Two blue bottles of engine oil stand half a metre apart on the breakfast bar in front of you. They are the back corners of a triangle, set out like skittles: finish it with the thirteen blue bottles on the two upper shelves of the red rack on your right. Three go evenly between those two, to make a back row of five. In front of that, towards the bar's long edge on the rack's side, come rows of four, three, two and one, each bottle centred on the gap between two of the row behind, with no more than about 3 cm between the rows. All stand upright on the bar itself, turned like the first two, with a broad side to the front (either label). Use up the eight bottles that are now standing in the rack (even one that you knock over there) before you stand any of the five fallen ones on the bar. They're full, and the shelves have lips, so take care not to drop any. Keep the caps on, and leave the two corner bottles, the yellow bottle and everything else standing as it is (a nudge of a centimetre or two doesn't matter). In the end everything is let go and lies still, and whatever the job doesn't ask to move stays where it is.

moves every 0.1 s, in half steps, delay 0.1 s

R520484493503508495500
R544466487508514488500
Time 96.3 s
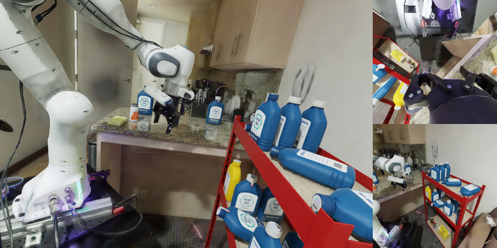C516 R482568441483598514432478570086e396464371

R574440476512526480500
R596418468515534471500
R610402460516540466500
R616394454516542463500
R617392453515544461500
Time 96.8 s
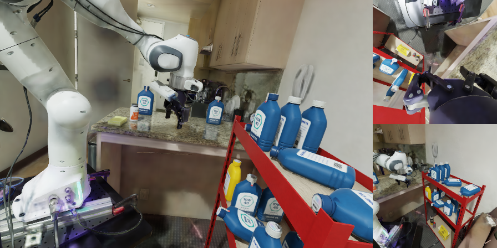C516 R497558437499597523441481578086e392465370

R620392453512544461500
R620394453509542461500
R622396455507542462500
R620396456505542462500
R623396456503542463500
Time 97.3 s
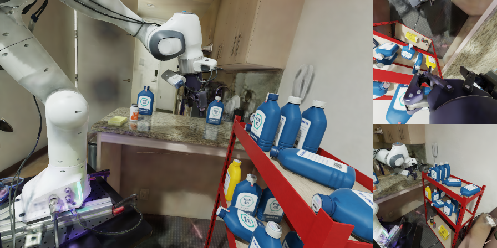C516 R521537428533591527461487591086e388466371

R626398457500540463500
R628402457498540467500
R631404457495540470500
R634402457492540472500
R637402458492540475500
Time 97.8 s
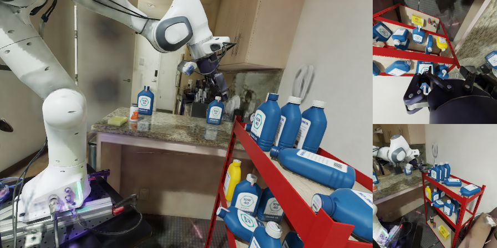C516 R540520421555581518479492598086e390464377

R638400459491540477500
R640400458491538477500
R641400456489538478500
R608428469493528485500
R572456483496518493500
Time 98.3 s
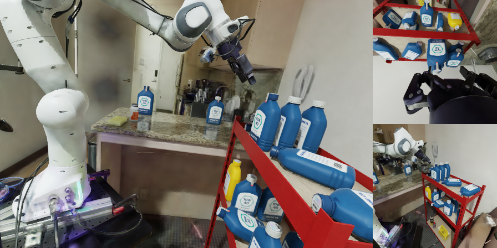C516 R563501412570572499503499600086e401461387

R540478492497510497500
R520488493499506498500
R510488494
R506490495
R505492496
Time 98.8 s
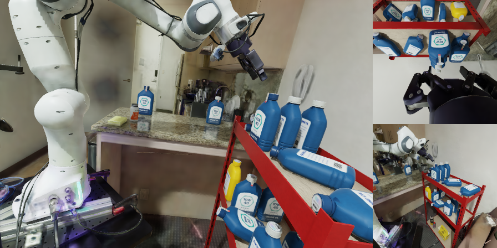C516 R568499412571571496506499600086e407460390

R503498497
hold
hold
hold
hold
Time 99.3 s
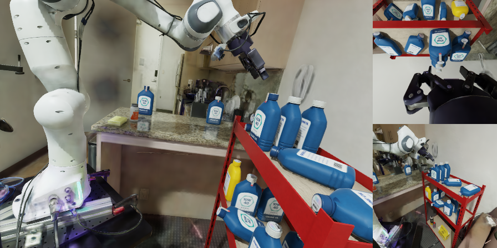C516 R568499411571571495507500600086e407460390

hold
hold
R516516491500500500487
R533532483500500500487
R550548479500500500489
R564556480
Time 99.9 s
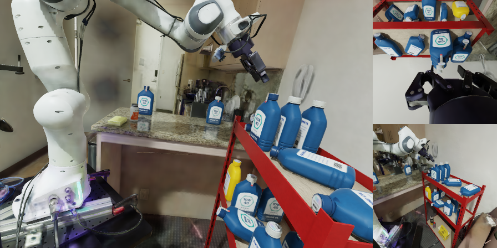C516 R570501410570572494508500600074e409460391

R566552486
R563546494
R553534497499496496500
R544524499500494494500
R530510498500496494500
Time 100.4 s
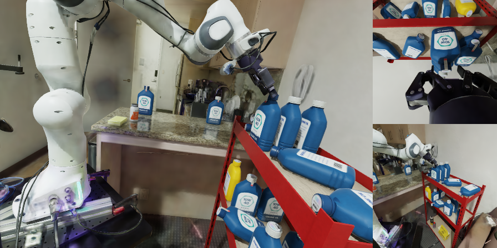C516 R579512408569572493509501600073e418461393

R519500497502496496500
R512494498502496496500
R507492499502496496500
R506494500502496496460
R506496500500496497460
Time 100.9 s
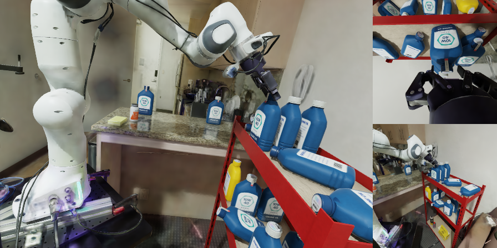C516 R581512407569572493509501600072e421461393

R504498502500496497460
R503500503502496499460
R501502504502496499460
R498504504500498500460
R497504500500500500462
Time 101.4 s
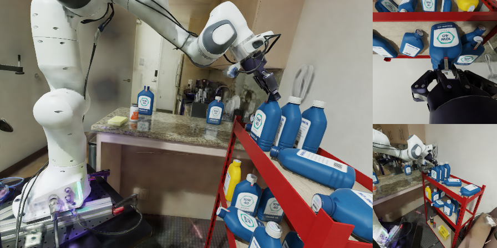C516 R582511408571571495507500600037e421461393

R497504500500500500463
R497504500500500500463
R497504500
R497504500
R497504500
R497504500
R497490500
R497476500
R496448498
R496422498
R494388500
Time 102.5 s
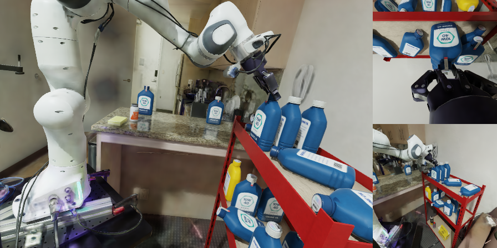C516 R582511407570571495507500600037e421461393

R494356502
R495362504
R497386505
R495418504
R498438504
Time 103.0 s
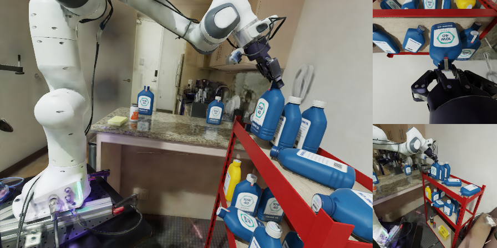C516 R581501407569572495507501600037e420461393

R498446504
R498444504
R500448503
R497460503
R497478500
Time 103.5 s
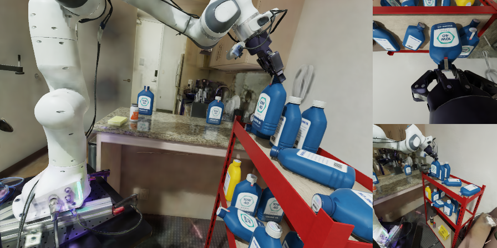C516 R581494408571571495507500600037e419461393

R498494501
R500506500
R501510502
R501508502
R501508502
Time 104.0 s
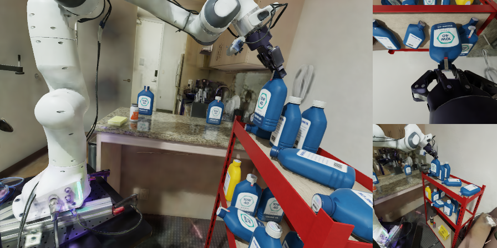C516 R581493407571571495507500600037e419461392

R501508502
R501506502
R501504502
hold
hold
hold
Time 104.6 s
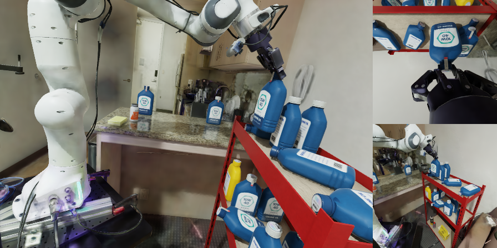C516 R581494408570571495507501600037e418461392

hold
R480488520502492499490
R458480541502484499490
R455480540502482499490
R440480550500478500490
R433484557500476500490
R425488566500474500490
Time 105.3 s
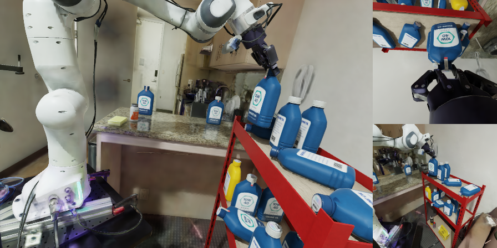C516 R577491414571571501498500600037e415461392

R436494551500480500490
R438500557500478500490
R440504562500478500490
R439506573500474500490
R448506560500480500490
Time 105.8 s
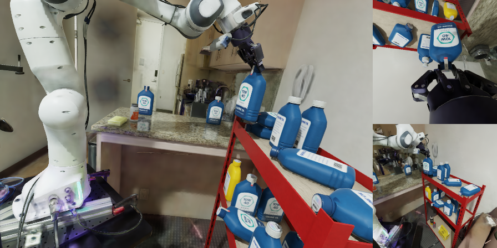C516 R567490426570571511484501599037e409460389

R451508565500478500490
R452510567502478499490
R452514577502476499490
R459512563502480499490
R459514566502480499490
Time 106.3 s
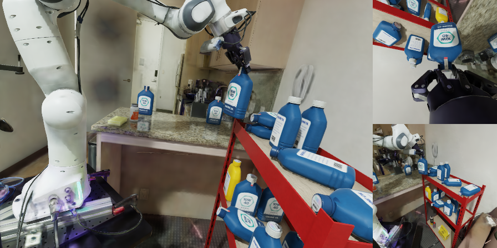C516 R560492440567571520471500596037e405461388

R462516569502480499490
R458520577502478499490
R465516564502482499490
R467518567502482499490
R467520570502482499490
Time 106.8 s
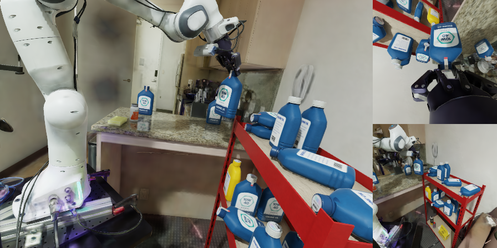C516 R554497454564572528459500591037e405461387

R468524577502480499490
R473520564502484499490
R477522569502482499490
R478524573500482497490
R478528582500480497490
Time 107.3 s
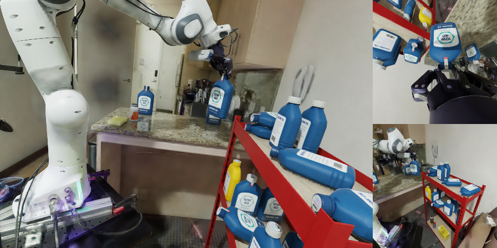C516 R548501467560572536449500586037e406461388

R483524570502484499490
R481524571502484499490
R480522575502482499490
R476524583502480499490
R480520569502482499490
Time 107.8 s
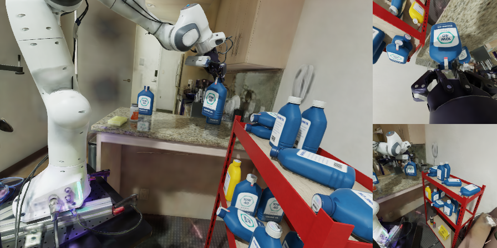C516 R544506481556571542440500580037e409460390

R480520572502482499490
R478520573502482499490
R475520582502480499490
R480514569502484499490
R480514575502482499490
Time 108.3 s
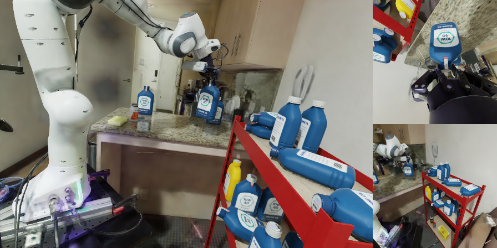C516 R538511494550571549431500572037e412460393

R478512579502480499490
R476512589502478499490
R484506577502482499490
R483506580502482499490
R483506582502480499490
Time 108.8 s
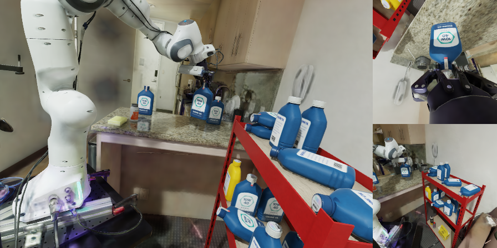C516 R531516508543572555422500562037e416461397

R477508590502478499490
R484504577502482499490
R480506582502482499490
R477506585503480497490
R474508593503478497490
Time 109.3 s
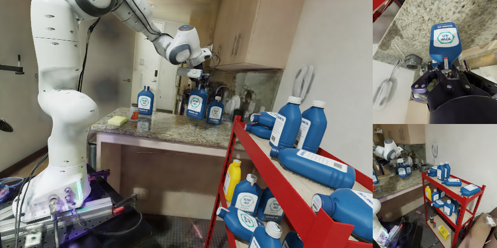C516 R526519520537572559415500553037e419461402

R481504579502482499490
R478504582502482499490
R477504585503480500490
R471506593503476500490
R475502579501480502490
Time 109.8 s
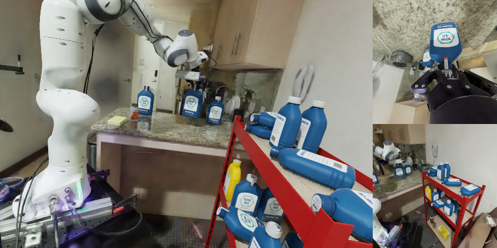C516 R519522534530571564409501542037e422463408

R472504581501480502490
R469504584500478503490
R464504588500476503490
R469502578500478503490
R473502573500480503490
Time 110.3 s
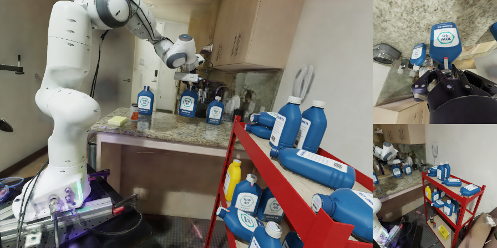C516 R513525547522571567405501530037e425465415

R478502563501482504490
R481500555501484504490
R484498550503486503490
R486496543501488502490
R487496537500490503490
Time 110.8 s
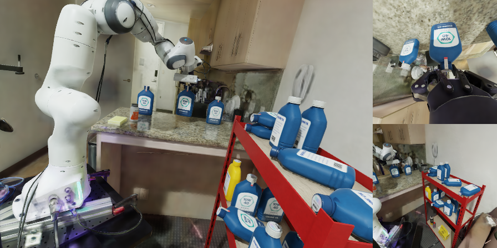C516 R508527556516571569402502521037e427467421

R489494533501492504490
R489494530501492504490
R488494529501492504490
R488496529501492504490
R489496525501492504490
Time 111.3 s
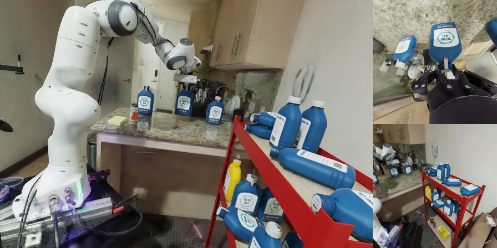C516 R507528561514571569402502517037e428469423

R493494519501494504490
R496494514
R498492510
R498492510
R496492508
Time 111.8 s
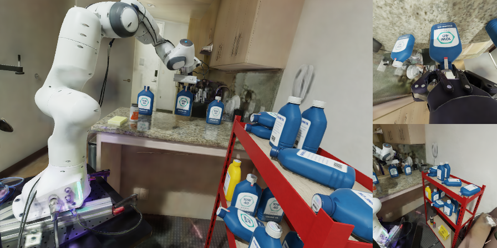C516 R506528562512571570401501515037e429469424

R498492507
R501496504
hold
R504502499
R503502497
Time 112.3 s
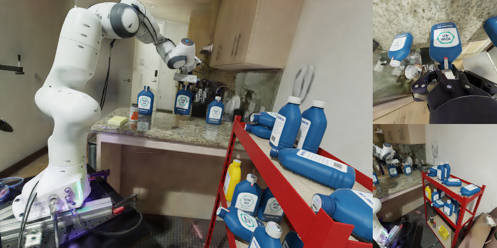C516 R505527564510570570401500514037e429470425

R503502497
hold
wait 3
R491512521500498500490
R486524543500496500490
R486524543
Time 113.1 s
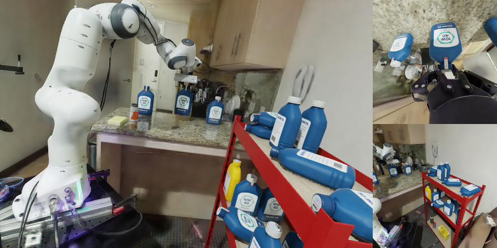C516 R505528564510571570401500514037e430470426

R484532553500494500490
R487532553
R489528549
R493528538
R495526528503498497490
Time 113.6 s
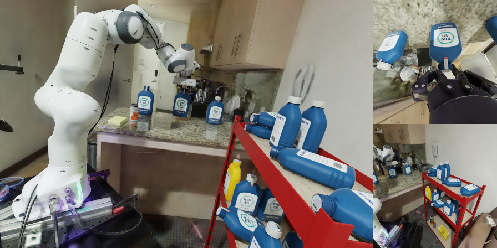C516 R503533571507572569401499511037e432473431

R498524520
R502520514
R502514512
R502512509
R501514507
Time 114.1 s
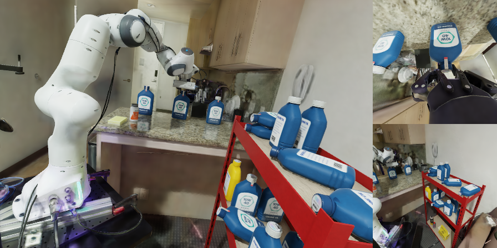C516 R502538573505572570400499509037e433475433

R501516507
R501516504
R500514503
R501514502
R501514502
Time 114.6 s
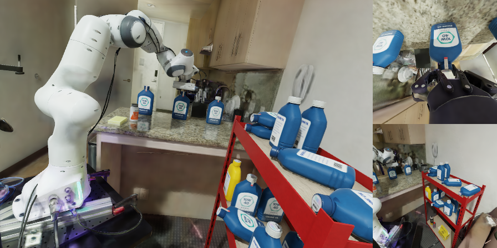C516 R502539574506571570400499509037e433476434

R501514502
R501514502
R500514500
R499514496
R498514494
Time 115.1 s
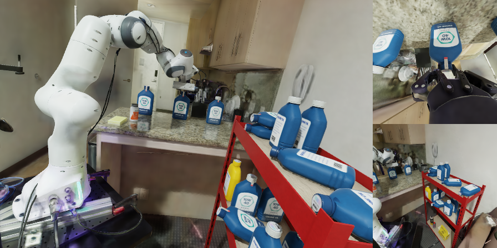C516 R503539575507570571400500510037e433476434

R499514493
R498514491
R498514491
R498512491496500501536
R498510491496500501536
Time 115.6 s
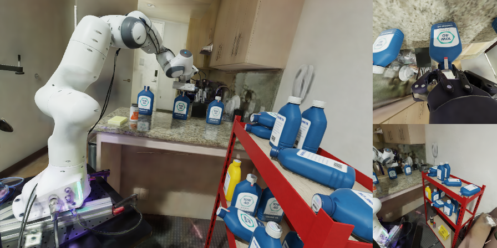C516 R503539575507570571401500510037e433476434

R498508491496500501536
R499502493497500500529
R498476479497500500521
R493452461499500498513
R497426432497502500500
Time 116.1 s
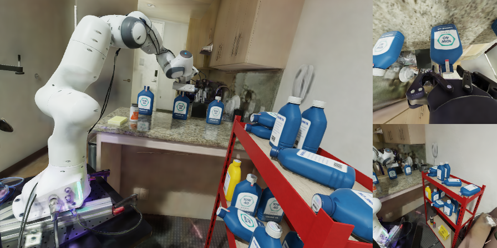C516 R503540574507570571401500511071e433475433

R501410405497506500500
R512424390496512501500
R521446385494516502500
R528470387494520505500
R517488415494516505500
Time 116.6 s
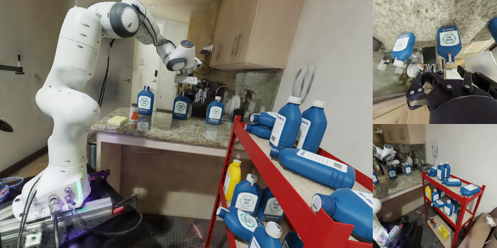C516 R508527560513568572401502517073e429469423

R522490421494518505500
R526488423495522504500
R535482415497524503500
R526482431497520503500
R527480427497520503500
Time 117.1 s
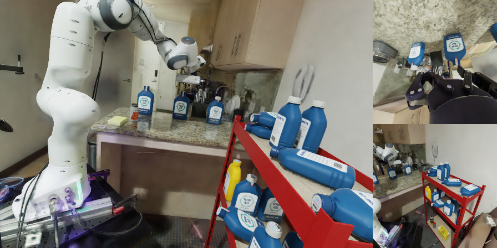C516 R516526545521570568404501529073e425465415

R530478424498522501500
R538478415498526501500
R527480430498520501500
R527480427500520503500
R529478426500522503500
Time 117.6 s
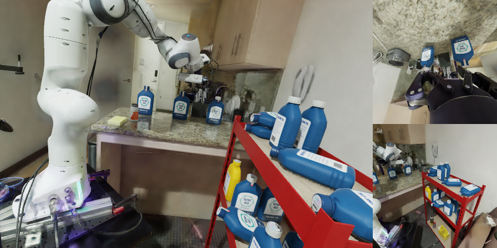C516 R523524534529570566408501539073e423463410

R537476417500526503500
R527480433498520501500
R528478431500522503500
R530478427501522502500
R538476418501526502500
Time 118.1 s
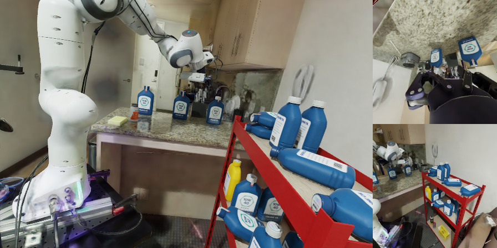C516 R530521520537570561414501551073e421462404

R528480434501520502500
R528478431501522502500
R529476429501522502500
R535476418501526502500
R528478434501520502500
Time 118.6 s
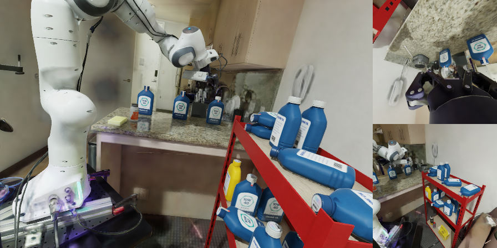C516 R538519507545569557421501562073e419461400

R528478431502522499500
R530476427502524499500
R535476418503526500500
R525478434503522500500
R528476431503522500500
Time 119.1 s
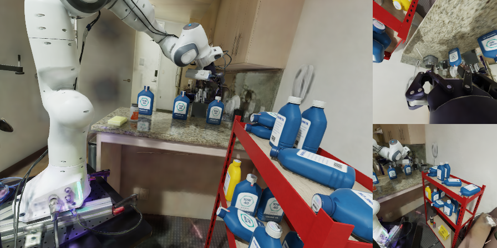C516 R544517495552568551429501570073e417461397

R529476429504524499500
R535474418504526499500
R525478434502522499500
R526476431502524499500
R529474429503526500500
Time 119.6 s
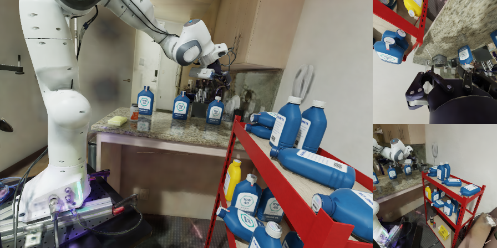C516 R551514482559567545439501579073e414461394

R535472421504528499500
R526476438503522500500
R527478436502524499500
R530476433503528500500
R535476421503532500500
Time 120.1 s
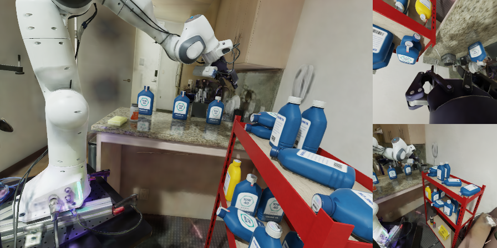C516 R557511469565566537450501587073e413460393

R528478437503526500500
R531476434501526502500
R534474432501528502500
R541470421500532503500
R534472438500528503500
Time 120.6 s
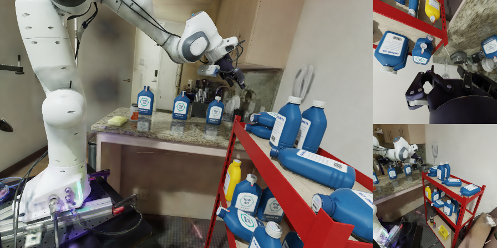C516 R563510456571565527464500593073e412460393

R537470435500528503500
R541472431500532506500
R548470420500536506500
R544474437500530506500
R548474436500530506500
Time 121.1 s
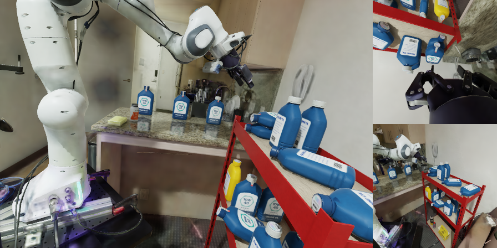C516 R569506441574566514481500598073e412460393

R553476432500534506500
R561474420500538506500
R554476436498532504500
R554474434498532504500
R556474429500536506500
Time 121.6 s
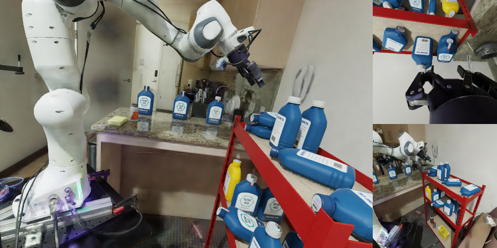C516 R575504430574567504495500600073e415461394

R558472422500538506500
R552474435500532503500
R550476442500530503500
R545478448500528503500
R541478452498526504500
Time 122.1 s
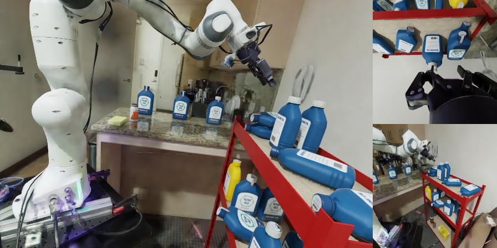C516 R581502419572569493510499599073e420461395

R538478455500524503500
R535480460498522501500
R530480464498520501500
R527482467498518501500
R525482468498518501500
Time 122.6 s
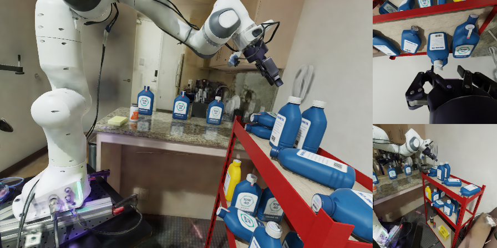C516 R585501414570571487519499598073e424462396

R524482467498518501500
R524482467498518501500
R521482472497516500500
R520484478497514500500
R516484481497512500500
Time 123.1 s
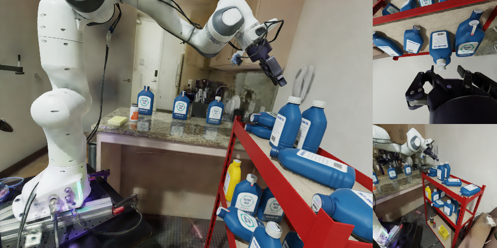C516 R586500411569571484523499597073e426462396

R514486483497510500500
R513486484497510500500
R513486484497510500500
R512486487497508500500
R510492494
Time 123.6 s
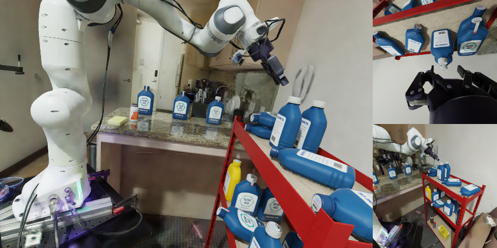C516 R588499409568571481526500597073e427462396

R506496500
hold
R498502504
R497500503
R496500501
